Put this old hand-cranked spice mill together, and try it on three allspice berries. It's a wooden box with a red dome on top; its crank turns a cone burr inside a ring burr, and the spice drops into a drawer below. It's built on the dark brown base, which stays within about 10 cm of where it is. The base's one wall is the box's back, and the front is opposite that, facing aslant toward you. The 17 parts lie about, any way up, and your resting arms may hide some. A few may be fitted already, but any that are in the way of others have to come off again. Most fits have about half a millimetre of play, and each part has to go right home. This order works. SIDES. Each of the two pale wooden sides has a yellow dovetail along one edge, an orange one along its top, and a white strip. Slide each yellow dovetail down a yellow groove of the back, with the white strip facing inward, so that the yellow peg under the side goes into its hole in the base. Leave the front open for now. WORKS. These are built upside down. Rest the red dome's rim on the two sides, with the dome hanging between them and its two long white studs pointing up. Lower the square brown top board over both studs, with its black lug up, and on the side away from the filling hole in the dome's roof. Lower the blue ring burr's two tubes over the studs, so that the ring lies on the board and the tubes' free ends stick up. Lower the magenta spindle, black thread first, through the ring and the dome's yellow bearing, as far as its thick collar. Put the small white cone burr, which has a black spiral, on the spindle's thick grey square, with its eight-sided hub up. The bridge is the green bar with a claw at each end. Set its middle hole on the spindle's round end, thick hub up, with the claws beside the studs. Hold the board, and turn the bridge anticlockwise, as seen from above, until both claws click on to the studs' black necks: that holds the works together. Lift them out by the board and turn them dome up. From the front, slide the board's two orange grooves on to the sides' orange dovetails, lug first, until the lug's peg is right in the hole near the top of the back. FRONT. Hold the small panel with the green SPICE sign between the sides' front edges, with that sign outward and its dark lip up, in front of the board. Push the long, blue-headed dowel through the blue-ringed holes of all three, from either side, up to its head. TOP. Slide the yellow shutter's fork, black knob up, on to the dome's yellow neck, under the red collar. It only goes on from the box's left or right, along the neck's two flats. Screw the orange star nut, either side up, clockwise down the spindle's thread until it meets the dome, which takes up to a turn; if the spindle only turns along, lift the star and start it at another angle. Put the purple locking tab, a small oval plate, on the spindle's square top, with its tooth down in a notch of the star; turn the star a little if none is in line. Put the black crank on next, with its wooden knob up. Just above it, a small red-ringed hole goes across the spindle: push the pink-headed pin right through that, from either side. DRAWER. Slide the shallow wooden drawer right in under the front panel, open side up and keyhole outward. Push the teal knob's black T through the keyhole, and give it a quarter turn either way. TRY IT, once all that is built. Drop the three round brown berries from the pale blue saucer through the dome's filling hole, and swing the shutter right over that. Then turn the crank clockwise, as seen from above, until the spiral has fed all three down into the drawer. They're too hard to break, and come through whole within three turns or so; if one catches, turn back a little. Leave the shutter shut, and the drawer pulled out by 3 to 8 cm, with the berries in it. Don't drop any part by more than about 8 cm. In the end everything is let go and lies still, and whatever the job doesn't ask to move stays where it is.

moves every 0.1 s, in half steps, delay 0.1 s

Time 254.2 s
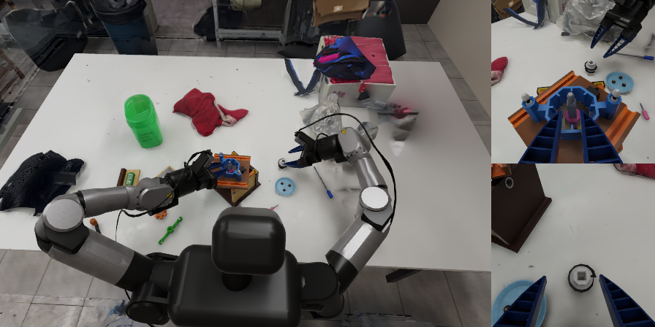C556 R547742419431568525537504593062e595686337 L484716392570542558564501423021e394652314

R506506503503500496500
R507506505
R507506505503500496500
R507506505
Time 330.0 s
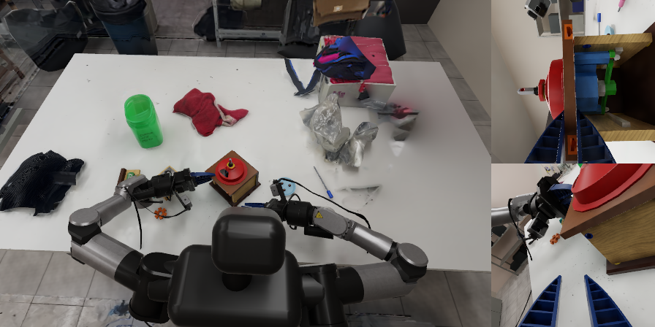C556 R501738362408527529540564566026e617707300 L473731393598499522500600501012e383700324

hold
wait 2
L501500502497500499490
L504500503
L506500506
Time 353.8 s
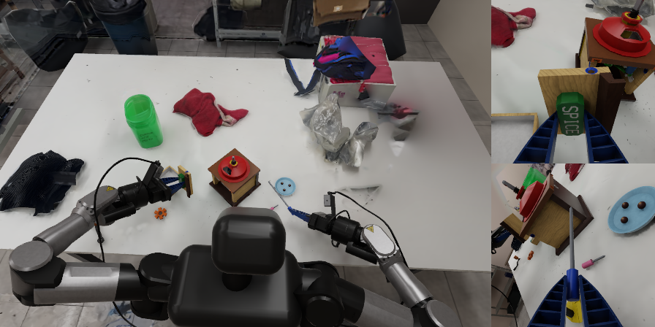C556 R545743360421531553553577535013e618700262 L442731386568546557571480432028e378668290

R480496488495496507490 L528504492485490476490
R484496491495496507490 L525506491488494482490
R484496491495496507490 L525506491487494480490
R480496488493496508490 L528504489485490476490
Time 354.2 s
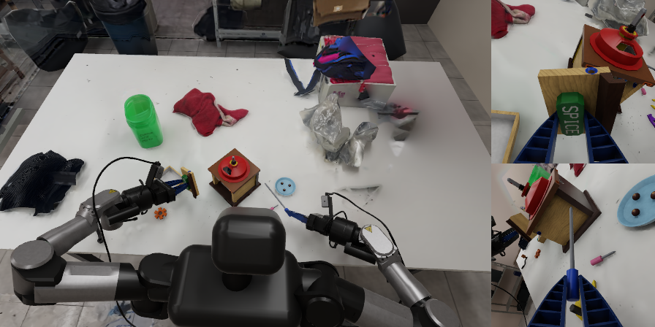C556 R542742358418528550549581533013e618700263 L446731385571541558571463439028e378669290

R485498490494496506490 L522506491487492480490
R483498489497496506490 L522508491487494480490
R480496488495496507490 L527508490484494474490
R484496491495496507490 L524506490487496480490
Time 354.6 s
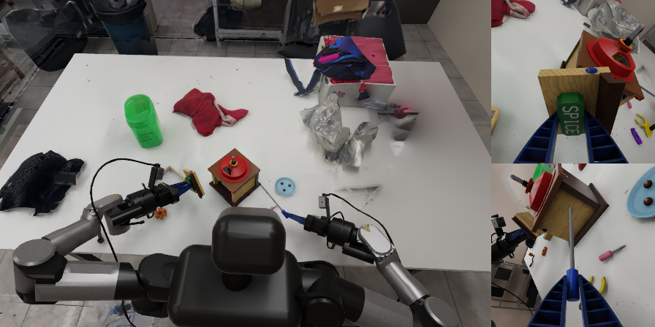C556 R538742356416526547544584531013e618701264 L451732383573535559567447448028e377671292

R483496489495494507490 L524506490487496480490
R482496487493494508490 L528506489482494475490
R486498491496496505490 L522508491485496481490
R485498490496496505490 L522508491487498480490
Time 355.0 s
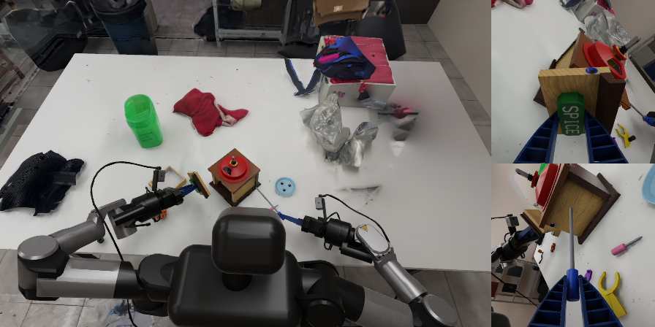C556 R535741354413524543538588529013e618702265 L455733382575529559560432457028e376673295

R480496488493496508490 L527510490483496473490
R484496491495496507490 L519510492487496480490
R484496491497496506490 L519512492485498481490
R480496488493494508490 L524512490481498472490
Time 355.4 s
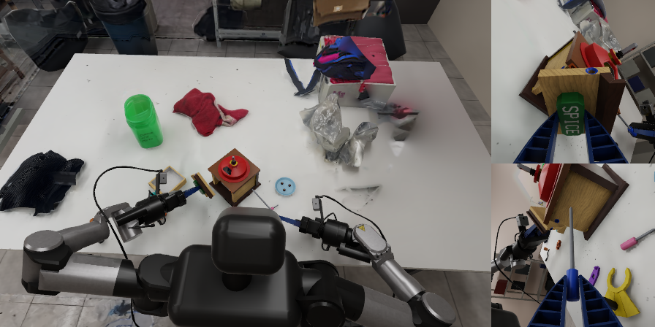C556 R531740352411521540533590526013e618703266 L459734381578523558549420465028e376676299

R476494485491492509490 L524516490477496469490
R477494487493494508490 L522520491477496469490
R487498493497496504490 L515514494488498482490
R486498491496496505490 L512516493486500482490
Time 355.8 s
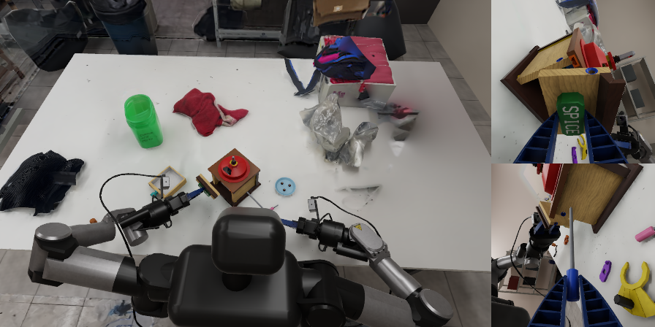C556 R527739350408518535527593523013e619704269 L464736379581514557532408478028e377679305

R484496491494496506490 L513514495483500477490
R486498491496496505490 L512516493485500481490
R488498495497496504490 L511514494486500482490e498530510
R489498497497496504490 L512514496485500481490e498534510
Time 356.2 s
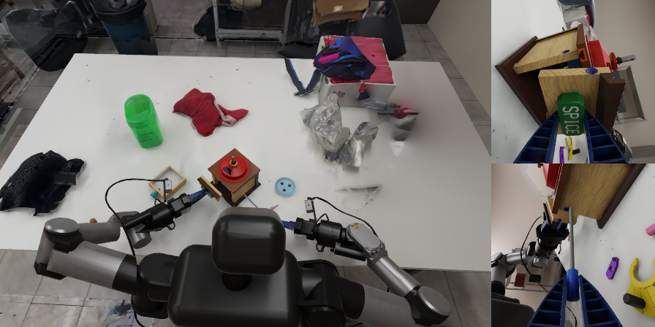C556 R524739348407516532524595521013e619705270 L466739378582508556519403487028e377683309

R489498497497498504490 L511514494487500480490
R495498498 L507510496492500489490
R495498498 L508510498494502492490
R495498498498498501490 L510510502493502490490
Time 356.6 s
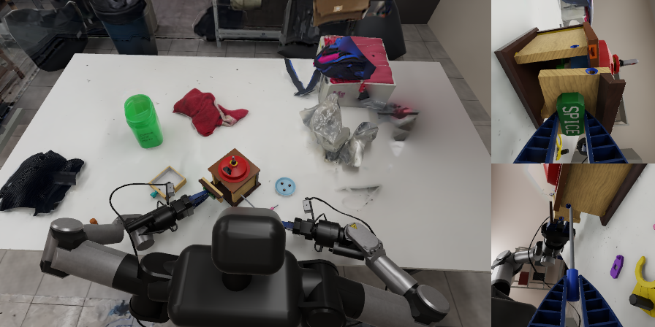C556 R523738347406515531522596520013e619705271 L468740378583504556509401494028e377688311

R493500499 L512510501493500490490
R496500500499498503490e497512504 L509508500494500492490
R496500500 L507508501494500494490
L506506503
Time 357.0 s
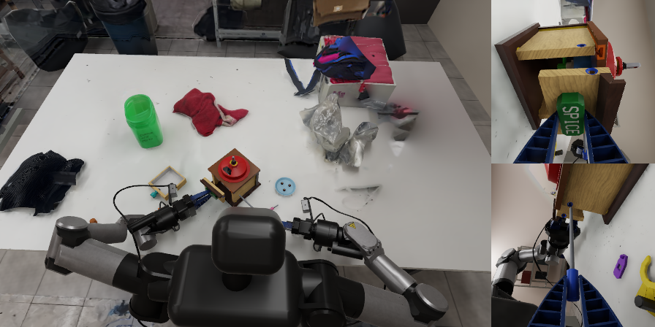C556 R521738347406514530520596519013e619706272 L470742378583501556502400498028e378691314

R498500501 L506504503
R497500499 L506504503
R496500500498498501490 L507504505499502498490
L508504507
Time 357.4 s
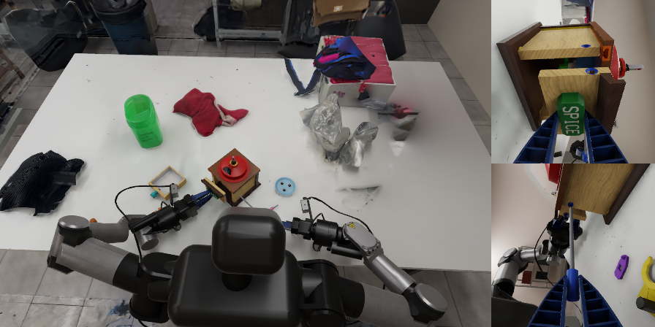C556 R521738347405514529520596518013e619707272 L471743379583501556501400500028e378692315

R498500501 L509502504
R497502499 L509500504
L507502505
R497500499 L508502507
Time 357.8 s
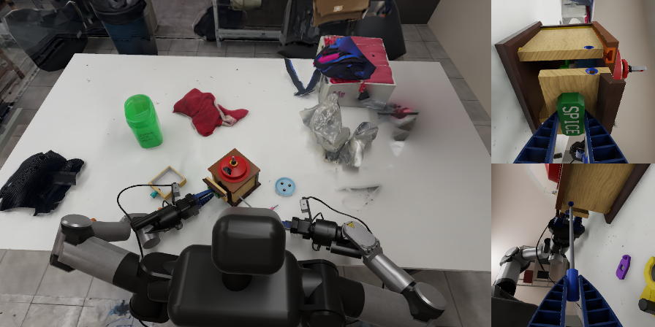C556 R520738347405514529519596518013e619707273 L472743380583501555501400500028e379693316

L507502505
L505500502
hold
hold
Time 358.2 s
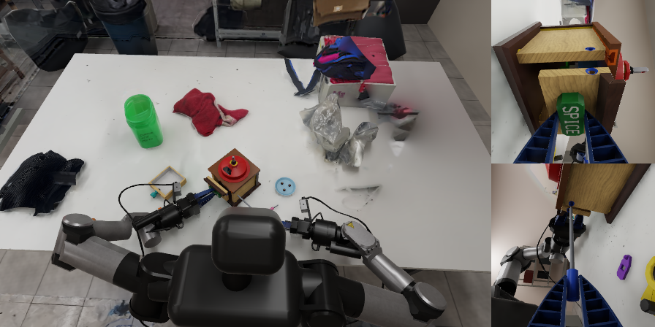C556 R520738347405514529519596518013e619707273 L473743381583501555501400500028e379694317

hold
L505500502
L510500506
L511500508
L510500510
L509500509
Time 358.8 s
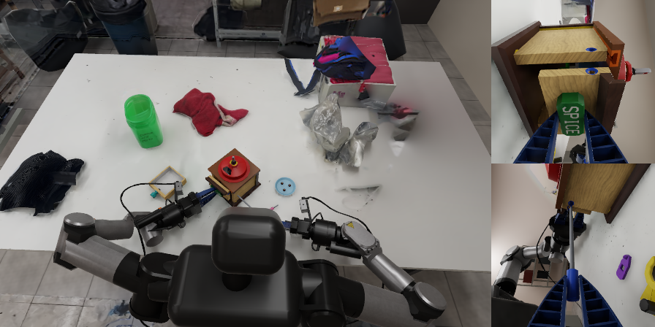C556 R520738347405514529519596518013e619707273 L475743382584501555501400500028e379695318

L508498507
L508500507
L508500507
L506500503
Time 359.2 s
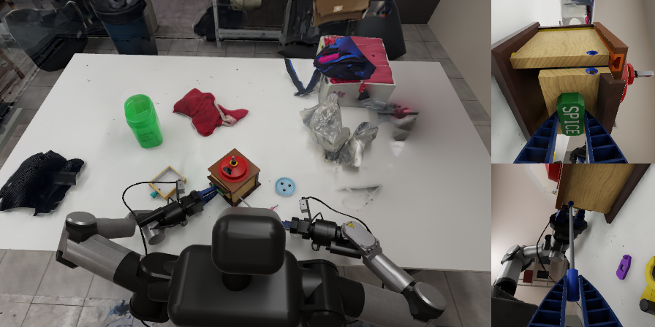C556 R520738347405514529519596518013e619707273 L476743384584501555501400500028e380695319

L504500500
L504500500
L506500499
L505500497
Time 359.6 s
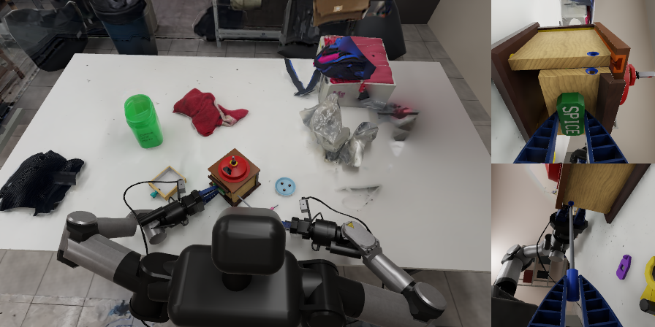C556 R520738347405514529519596518013e619707273 L477744384583501555501400500028e380696320

L505498497499504498490
L504498500499506498490
L504500500500508500490
L504500500500508500490
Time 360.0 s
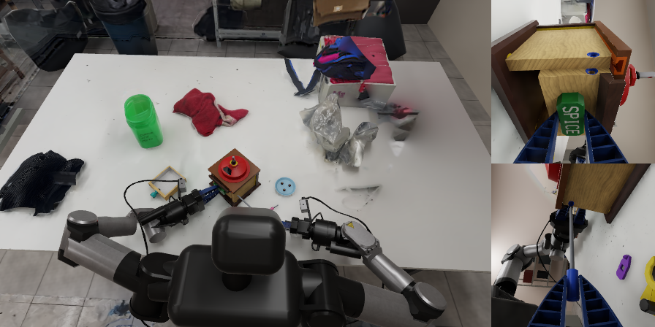C556 R520738347405514529519596518013e619707273 L478743385585500553500400500028e381696321

L504500500500506500490
L504498500500504500490
L504498503
L504498503
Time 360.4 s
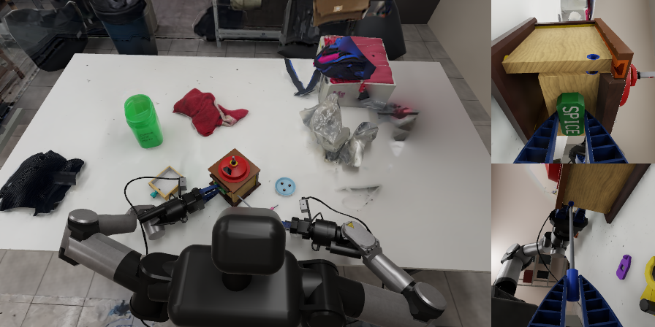C556 R520738347405514529519596518013e619707273 L478743385586501550500400501028e381695322

L504500503
L505498504
L505498504
L504498503
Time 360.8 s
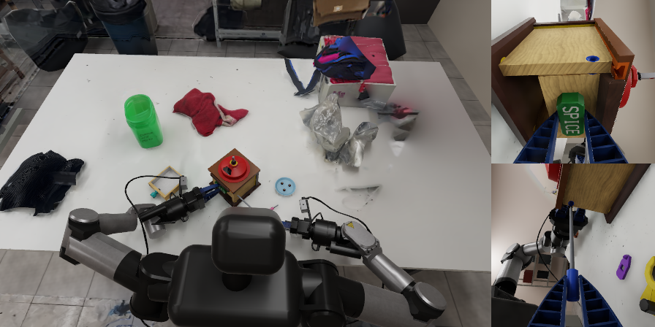C556 R520738347405514529519596518013e619707273 L479743386587501550501400500028e381696322

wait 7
R500502500
R497502504
R494500506
R495500507
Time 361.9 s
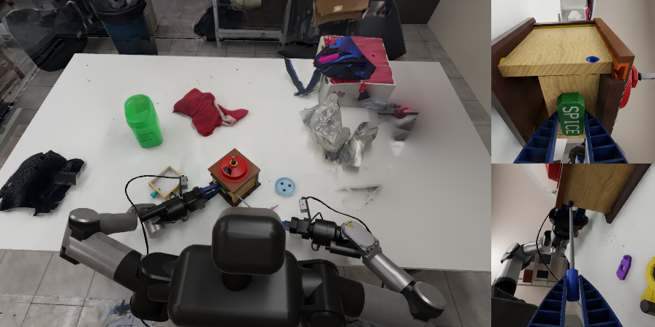C556 R519738348405514529520596518013e619708274 L479743386587501550501400500028e382696322

R496500505
R495502507
R495502507
R495500507
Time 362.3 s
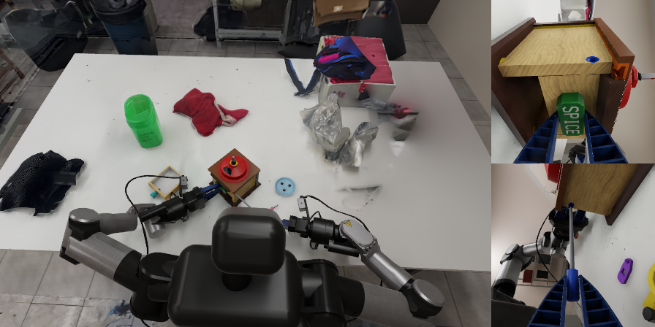C556 R518738349405514528520596518013e619708275 L479743386587501550501400500028e382696322

R494500506
R494500506
R495500507
R495500507
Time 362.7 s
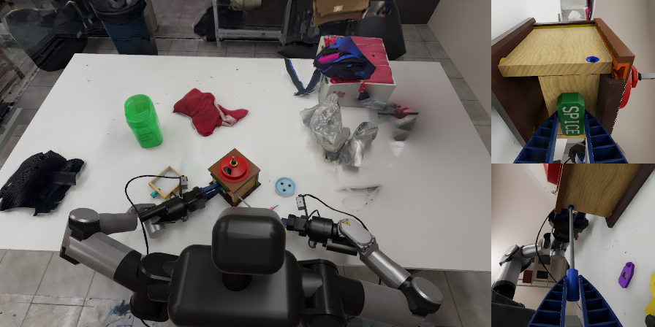C556 R517738350405514528520596518013e619709277 L479743386587501550501400500028e382696322

R495502507
R494502506
R495500507
R495500507
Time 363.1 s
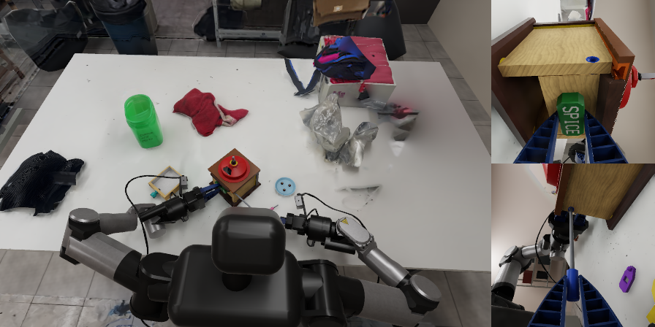C556 R516738351405514529520596518013e619710278 L479743386587501550501400500028e382696322

R494500506
R494500506
R494500506
R492500506
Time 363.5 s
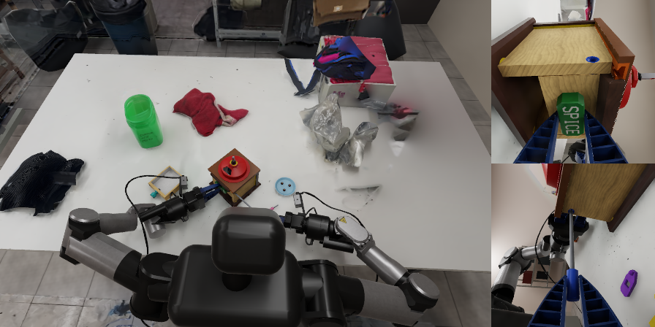C556 R515738352405514529520596518013e619710280 L479743386587501550501400500028e382696322

R494500506
R494500506
R494500506
R493500508
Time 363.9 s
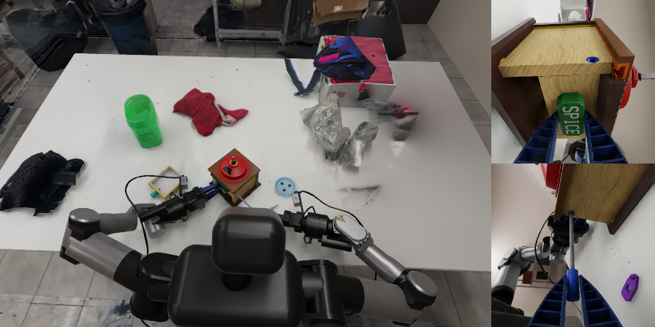C556 R514738354405514529520596518013e618711281 L479743386587501550501400500028e382696322

R494500506
R496500502
hold
hold
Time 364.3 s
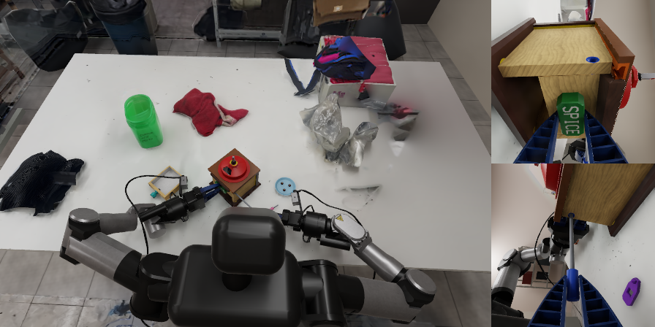C556 R513738354405514529520596518014e618712283 L479743386587501550501400500028e382696322

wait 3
R494500506
R490500512
R487500514
R485500515
R485500515
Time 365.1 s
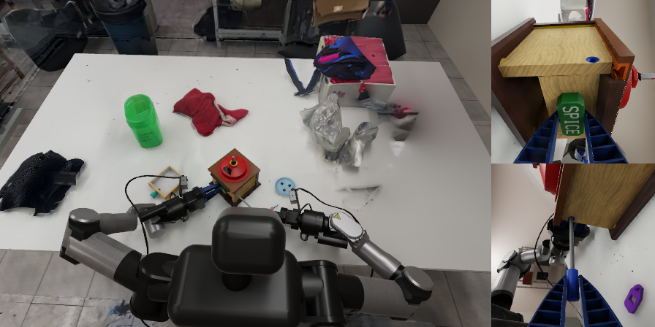C556 R511738357405514529519596518013e618713285 L479743386587501550501400500028e382696322

R487500514
R487500514
R487500514
R487500514
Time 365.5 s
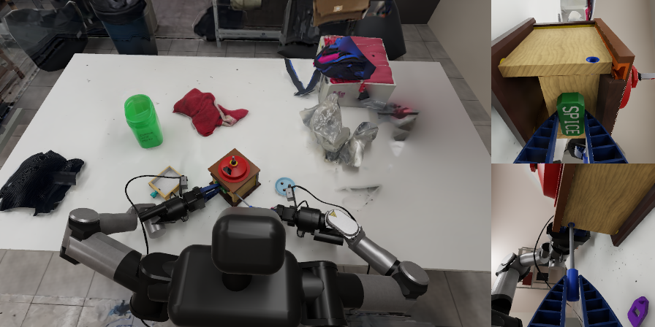C556 R508738359405514529519596518013e617714289 L479743386587501550501400500028e382696322

R485500515
R485500515
R487500514
R487500514
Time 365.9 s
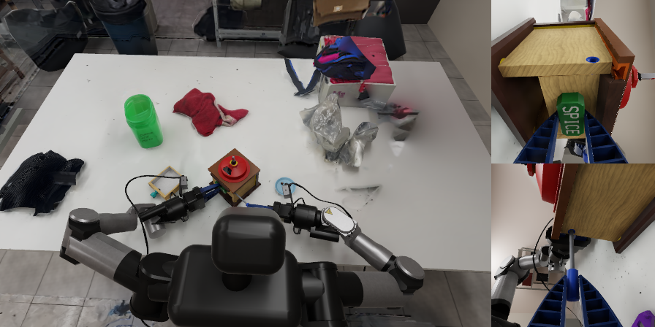C556 R505738362405514529519596518013e616716293 L479743386587501550501400500028e382696322

R487500514
R485498515
R485498515
R487500514
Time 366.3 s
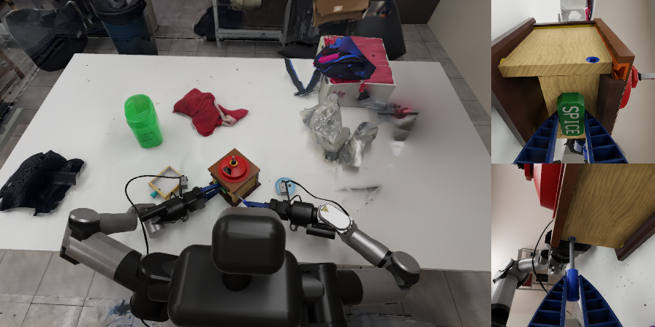C556 R502738365405514529520596518013e615717297 L479743386587501550501400500028e382696322

R487500514
R485500515
R487500514
R493498508
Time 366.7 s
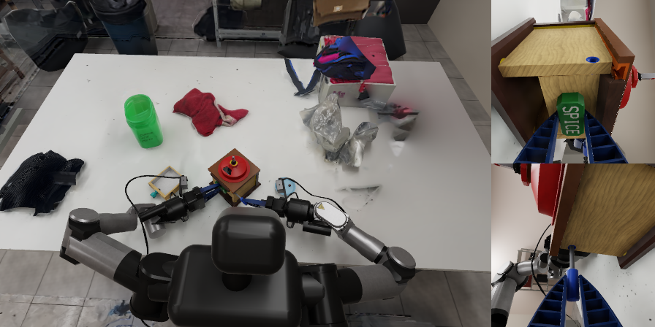C556 R500738368405514529519596518013e614718301 L479743386587501550501400500028e382696322

R493500508
R490500510
R491500509
R493500508
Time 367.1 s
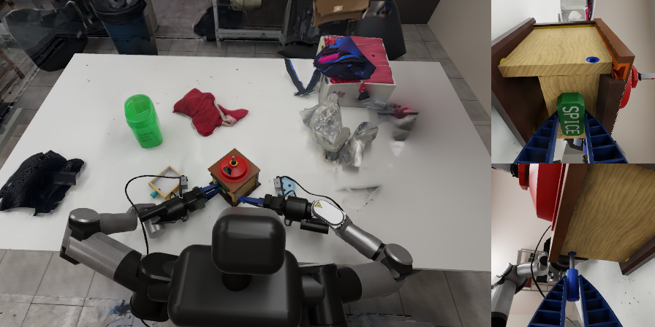C556 R498738370405514529519596518013e613718303 L479743386587501550501400500028e382696322

R493500508
R493500508
R492500506
R492500506
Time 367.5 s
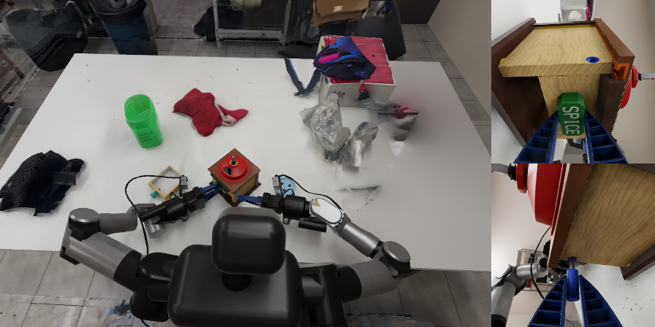C556 R497738371405514529519596518013e612719305 L479743386587501550501400500028e382696322

R494500506
R494498506
R494500506
R496500505
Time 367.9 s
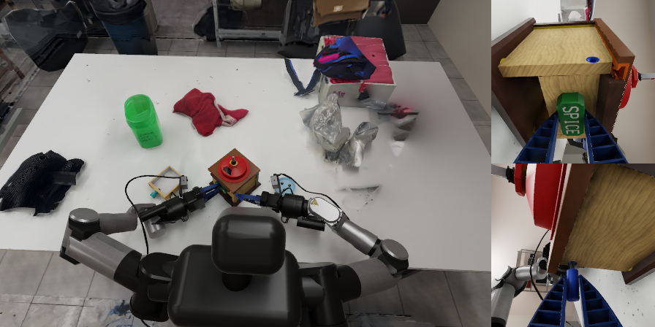C556 R495738372405514529520596518013e611719307 L479743386587501550501400500028e382696322

R494500506
R493498508
R493498508
R492500506
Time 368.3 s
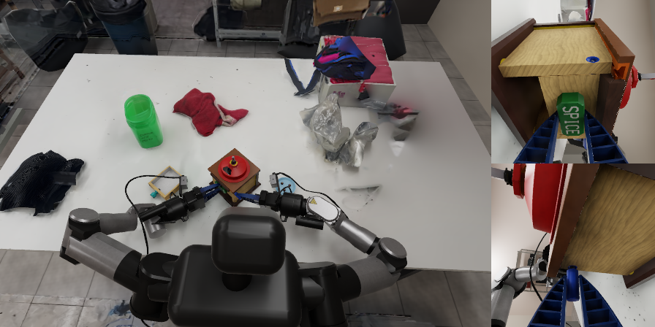C556 R494738373405514528520596518013e610719308 L479743386587501550501400500028e382696322

R494500506
hold
hold
hold
